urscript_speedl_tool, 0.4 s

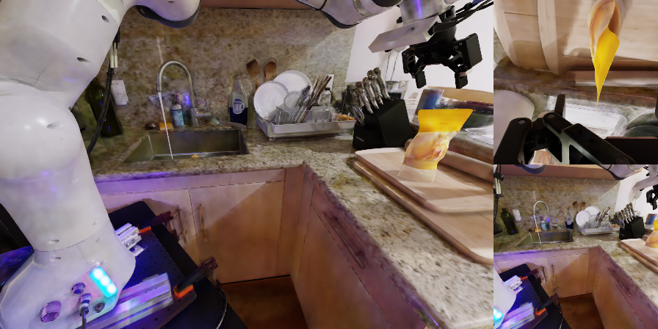R 468 65 521, 50 87 -1, -17 11 98, 88. Camera 513, 0 46 89, 100 1 0

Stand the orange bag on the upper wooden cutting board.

halt
